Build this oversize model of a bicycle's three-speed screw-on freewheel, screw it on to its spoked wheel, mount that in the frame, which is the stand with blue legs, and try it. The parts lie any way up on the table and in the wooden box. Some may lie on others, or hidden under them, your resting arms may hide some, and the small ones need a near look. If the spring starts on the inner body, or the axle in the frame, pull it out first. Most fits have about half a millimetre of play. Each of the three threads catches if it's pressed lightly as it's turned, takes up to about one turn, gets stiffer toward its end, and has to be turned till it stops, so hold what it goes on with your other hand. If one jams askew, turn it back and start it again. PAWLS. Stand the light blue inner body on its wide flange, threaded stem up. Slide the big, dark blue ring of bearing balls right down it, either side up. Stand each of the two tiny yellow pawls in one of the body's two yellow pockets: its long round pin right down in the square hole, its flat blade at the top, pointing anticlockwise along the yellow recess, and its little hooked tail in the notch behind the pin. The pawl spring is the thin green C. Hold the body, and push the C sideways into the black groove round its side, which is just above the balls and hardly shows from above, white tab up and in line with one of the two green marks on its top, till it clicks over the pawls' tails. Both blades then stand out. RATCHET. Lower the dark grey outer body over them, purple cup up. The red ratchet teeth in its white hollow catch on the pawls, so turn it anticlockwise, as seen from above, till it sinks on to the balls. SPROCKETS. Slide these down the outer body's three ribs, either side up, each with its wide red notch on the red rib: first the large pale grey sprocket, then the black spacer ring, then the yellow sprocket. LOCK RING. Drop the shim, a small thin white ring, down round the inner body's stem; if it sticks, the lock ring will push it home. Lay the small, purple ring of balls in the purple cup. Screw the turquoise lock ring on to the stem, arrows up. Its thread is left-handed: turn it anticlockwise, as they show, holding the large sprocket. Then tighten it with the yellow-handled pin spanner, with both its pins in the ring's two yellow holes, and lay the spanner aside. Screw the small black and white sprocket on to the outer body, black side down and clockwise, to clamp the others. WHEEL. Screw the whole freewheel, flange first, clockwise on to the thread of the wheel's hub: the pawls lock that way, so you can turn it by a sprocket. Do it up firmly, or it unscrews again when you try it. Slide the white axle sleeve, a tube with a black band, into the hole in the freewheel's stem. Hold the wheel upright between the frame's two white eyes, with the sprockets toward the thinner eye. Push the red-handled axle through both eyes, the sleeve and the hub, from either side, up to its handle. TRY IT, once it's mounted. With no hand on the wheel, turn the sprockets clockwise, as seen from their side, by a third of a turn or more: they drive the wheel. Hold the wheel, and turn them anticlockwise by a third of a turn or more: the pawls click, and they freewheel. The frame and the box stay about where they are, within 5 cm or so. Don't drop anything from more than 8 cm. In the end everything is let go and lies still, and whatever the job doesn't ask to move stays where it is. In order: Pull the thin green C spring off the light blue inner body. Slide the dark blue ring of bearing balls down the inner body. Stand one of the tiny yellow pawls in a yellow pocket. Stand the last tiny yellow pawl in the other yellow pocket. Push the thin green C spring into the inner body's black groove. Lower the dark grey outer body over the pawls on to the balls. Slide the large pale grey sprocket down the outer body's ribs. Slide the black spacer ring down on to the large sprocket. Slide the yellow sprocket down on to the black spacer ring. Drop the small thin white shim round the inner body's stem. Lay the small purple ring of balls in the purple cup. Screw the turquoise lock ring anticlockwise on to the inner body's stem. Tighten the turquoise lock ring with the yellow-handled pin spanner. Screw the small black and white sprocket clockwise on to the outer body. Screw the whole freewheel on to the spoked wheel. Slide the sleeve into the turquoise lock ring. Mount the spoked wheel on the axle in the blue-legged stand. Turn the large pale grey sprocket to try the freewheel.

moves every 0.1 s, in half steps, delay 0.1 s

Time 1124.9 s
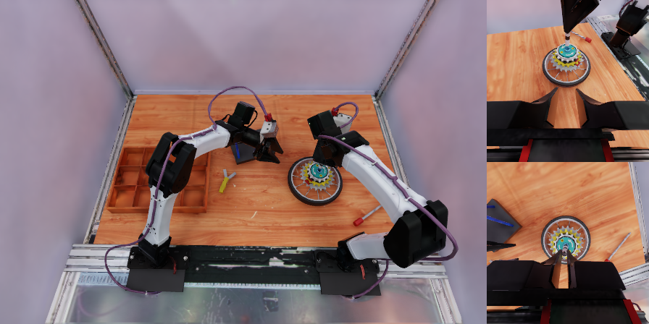C559 R565695369525578557592498462011 L532705377592527471471497404039

R500514503494500505490
R497516502494500505490
R495514504496500505490
R495512504496500505490
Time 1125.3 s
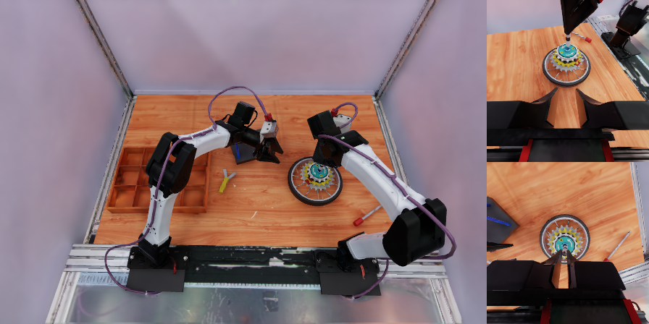C559 R565696368526580555592497462011 L532705377592527471471497404039

R495512504498500507490
R495508506499500506490
R495508506499500506490
R493504508499500506490
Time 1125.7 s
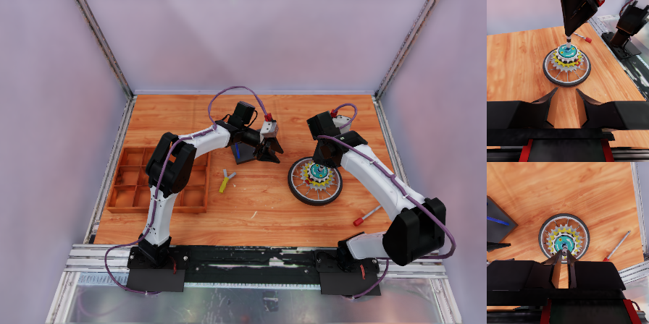C559 R565697368526580554592496462011 L532705377592527472471498404039

R493504508499500506490
R495502506
R496498505
R498496504
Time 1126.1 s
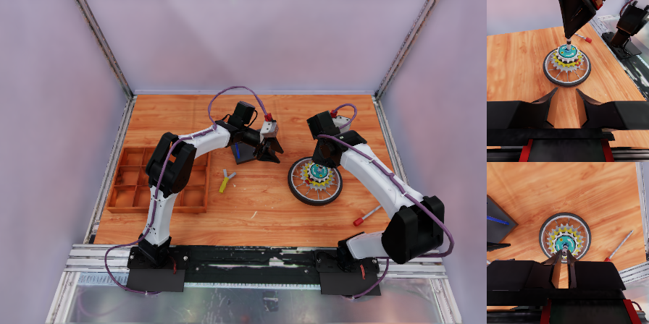C559 R565698368524581553592497462011 L532705377592527472471498404039

R498496504
R500496503
R501496502
hold
R501496502
hold
R501496502
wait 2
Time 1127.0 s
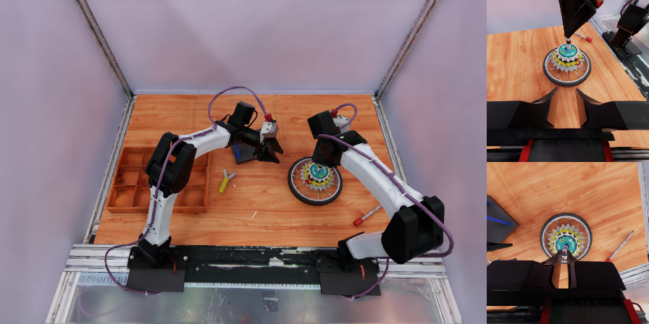C559 R565698369524581553592498462011 L532705377592527472472498404039

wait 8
R502500499
R503502500
R503502500
hold
hold
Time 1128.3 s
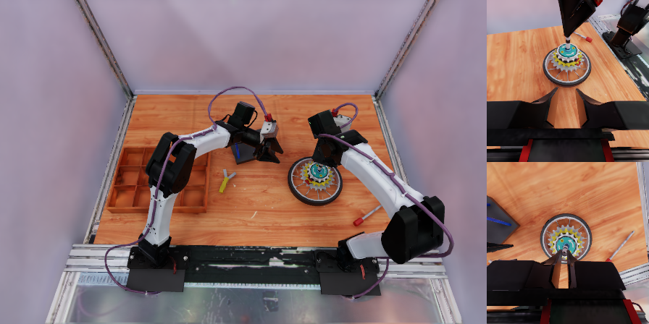C559 R565698369524581554592499461011 L532705377592527472472498404039

hold
R500504500
R500506500
R500508500
R500510500497500500490
R500514497
R500516497
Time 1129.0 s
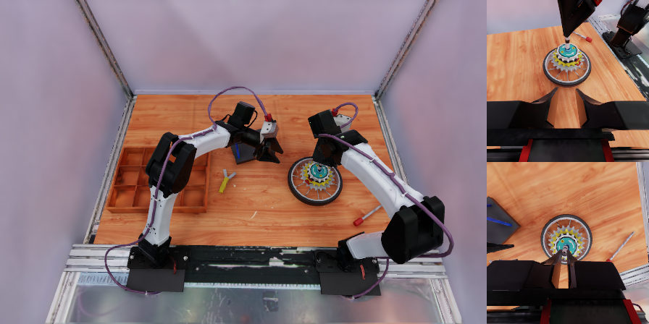C559 R565697369524581554592499462011 L532705377592527472472498404039

R500522497
R500528497
R502532496
R502536493
R501534494
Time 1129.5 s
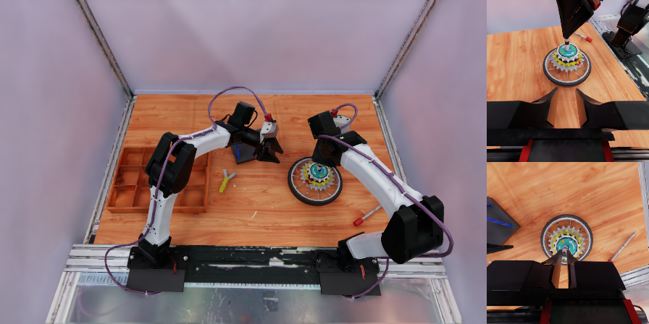C559 R565699370523580555592499462011 L532705377592527472472498404039

R502538493
R500500500500500500490
hold
hold
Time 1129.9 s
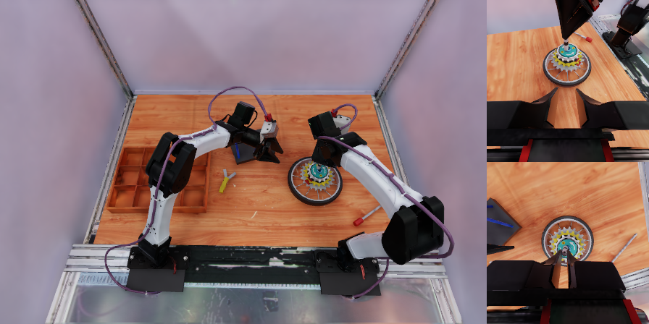C559 R564699370523580556593500462011 L532705377592527472472498404039

hold
R500492500
R500486500
R501488494
R503498488
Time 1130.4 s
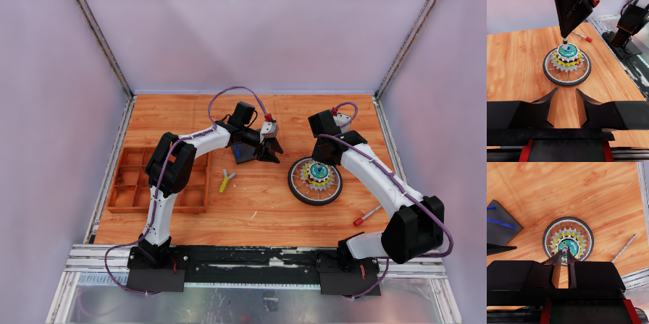C559 R564697371523579557592501462011 L532705377592527472472498404039

R504508482
R503510480
R504510482
R504510482
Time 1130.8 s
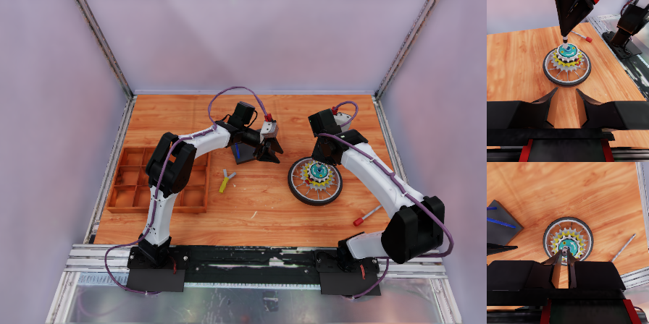C559 R564697371523579556593500462011 L532705377592527472472498404039

R505510484
R504510482
R505510484
R505510484
R506506485
R503502490
R501500494
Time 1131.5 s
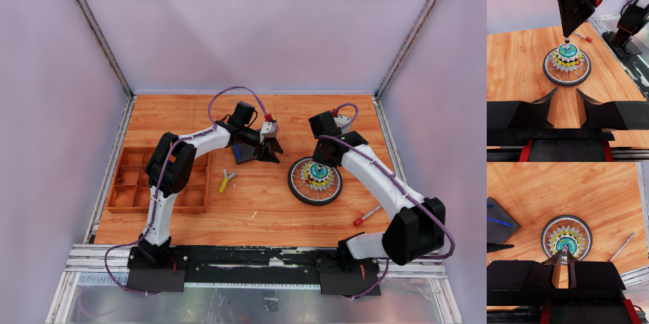C559 R565698369523580555592499462011 L532705377592527472472498404039

hold
hold
hold
hold
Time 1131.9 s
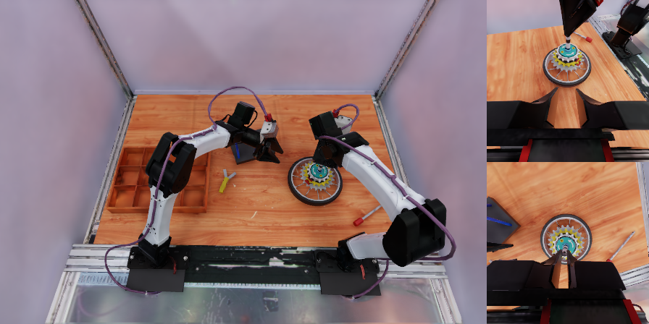C559 R565698369523580555592500461011 L532705377592527472472498404039

hold
R500500503
R501502504
R501502504
R501502504
R501502504
R501502504
R501502504
R501502504
R501502504
R501502504
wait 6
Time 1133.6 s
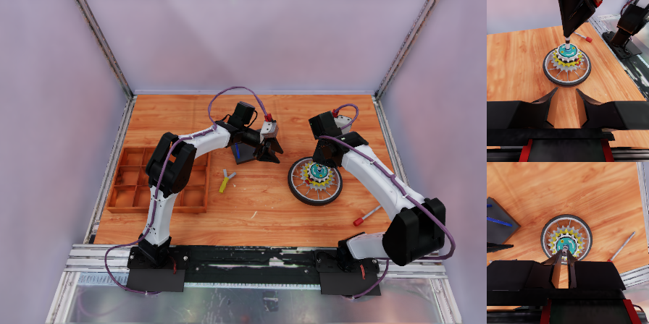C559 R565698369523580555592500462011 L532705377592527472472498404039

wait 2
R500502500
R500504500
R500506500497500500490
R500506500
R500508500
R500500500
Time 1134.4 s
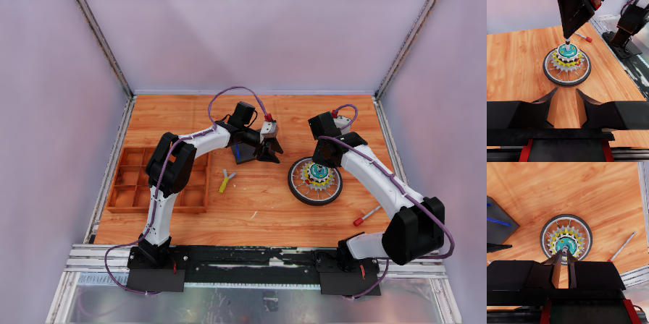C559 R565699369523580555592499462011 L532705377592527472472498404039

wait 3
R500492500
R500484500
R499488498
R499494498
R500492497
R500492497
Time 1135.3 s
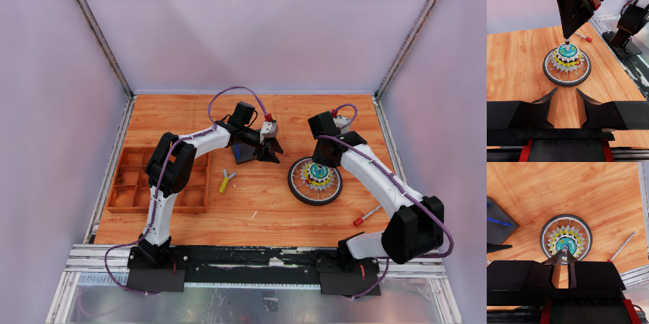C559 R565699369524581554592499462011 L532705377592527472472498404039

R500492497
R500492497
R500492497
R500494497
R500494497
R500494497
R499494498
R498492501
R497494502
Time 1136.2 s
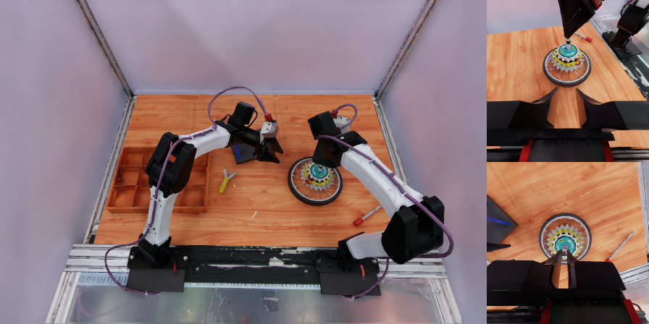C559 R565699369524581553592498462011 L532705377592527472472498404039

R497494502
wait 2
R498500501
R498500504
R498502504
R498504504500500500490
R498506504
R498508504
R498514504
R496518505499500498490
R496522505
R499528506
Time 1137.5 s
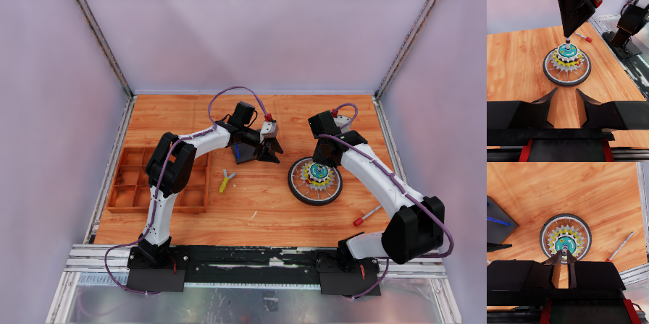C559 R565698369524581554592498462011 L532705377592527472472498404039

R501534504
R501540502
R501542502
R500500500500500500490
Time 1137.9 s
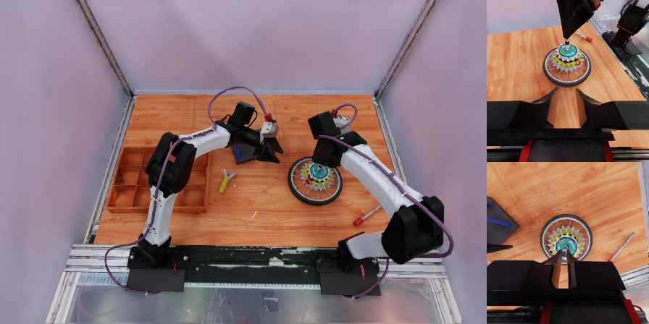C559 R565699369523580555592499462011 L532705377592527472472498404039

hold
hold
hold
hold
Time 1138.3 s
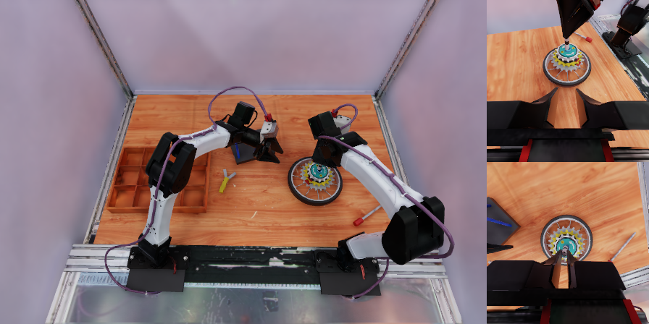C559 R565698370523580555592499462011 L532705377592527472472498404039

R500504500
R500508503
R497508502
R495508504
R496508501497498500490
R496508498
R498508497
R500508497
R503508498
R506508498497502500490
R504508502
R504510505
R500510507
R497510510
R490508507497498500490
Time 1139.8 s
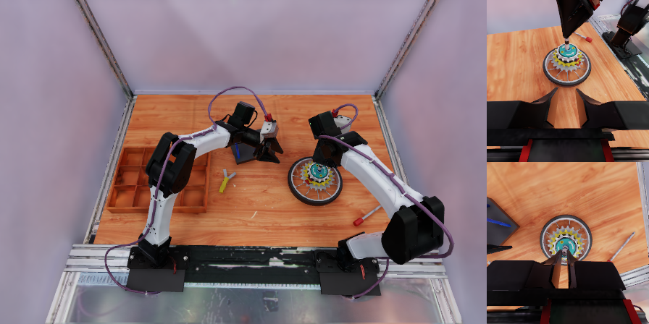C559 R565699370524580554592499461011 L532705377592527472472498404039

R487508503
R489508496497496500490
R491508492
R496510488
R500510487
R504510489497500500490
R508510491
R508510497497502500490
R506510501
R501510502
R496510505
R494510499
R496510495497498500490
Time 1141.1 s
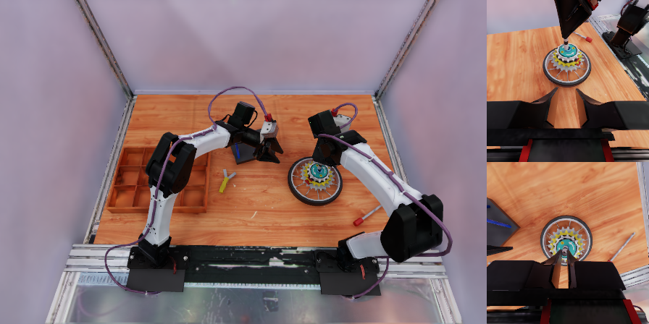C559 R565699370524581554592499461011 L532705377592527472472498404039

R498510494
R498510494
R498510494
R498510494
R498510494
R498510494
R498510494
R499510496
R499510496
R499510496
R499508496
R499508496
R499508496
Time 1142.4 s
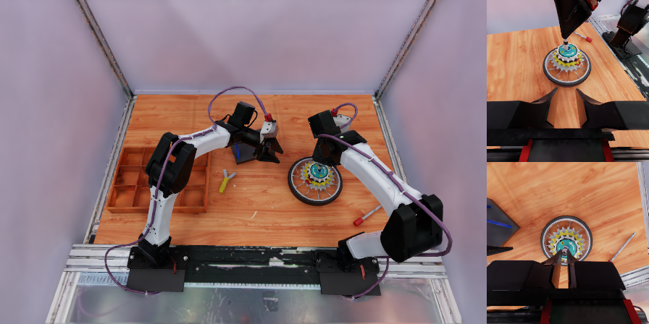C559 R565699370524580554592499461011 L532705377592527472472498404040

R499514496
R499516496
R499522496
R499526496
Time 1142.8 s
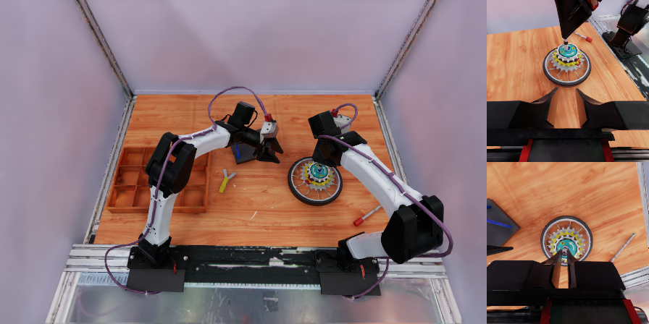C559 R565699370524580555592499461011 L532705377592527472472498404040

R499528496
R500500500500500500490
hold
R500498500
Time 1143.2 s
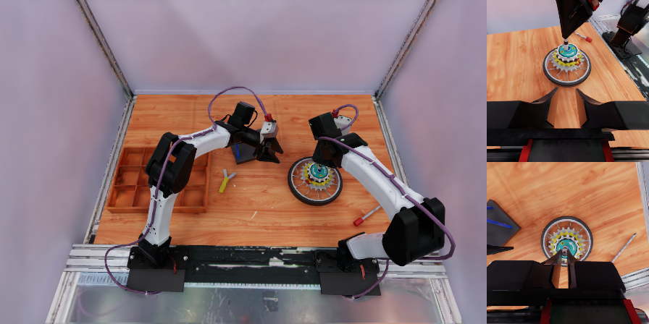C559 R565699370524579556592500461011 L532705377592527472472498404040

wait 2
R500496497
R500494497500500500490
R499492496
R498490494501498502490
R501492494
R502492493501500502490
R501492492
R497492492
R500492493
R500492493
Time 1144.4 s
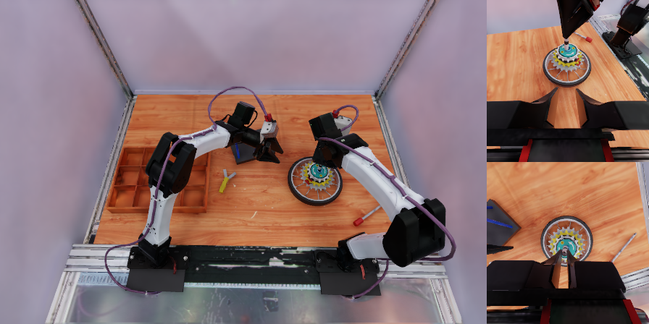C559 R565699370523579557592500461011 L532705377592527472472498404040

R502492493
R502492493
R502492493
R501492494
R501492494
R502492496
R499492498
R500492503
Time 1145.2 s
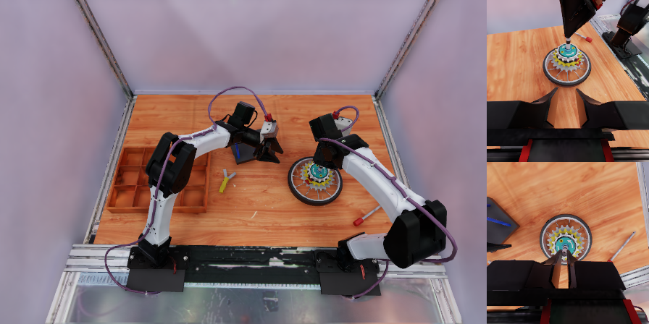C559 R565699368524580556592500461011 L532705377592527472472498404040

R498492504
R499494506
R499494506
R499494506
R499494506
R499496506
R499496506
R498496504
R498496504
R498496504
R498496504
R498496504
R498496504
R498496504
